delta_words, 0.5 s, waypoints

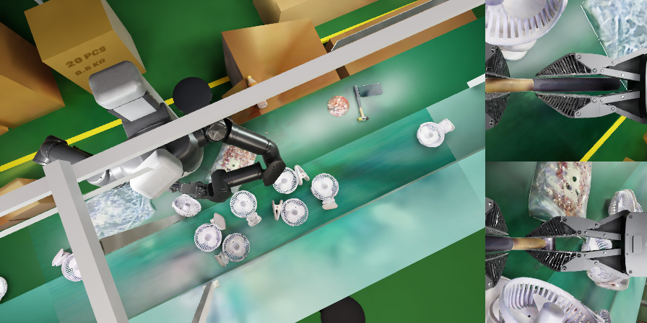R -352 1341 36, 85 51 -15, -17 0 -98, 19. L -300 1341 28, -60 79 11, 18 -1 98, 13. Camera 1441, 0 99 13, 100 0 0

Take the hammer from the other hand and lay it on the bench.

R right 1 away 1 tipaway 0 open 27 L left 1 up 1 close 13
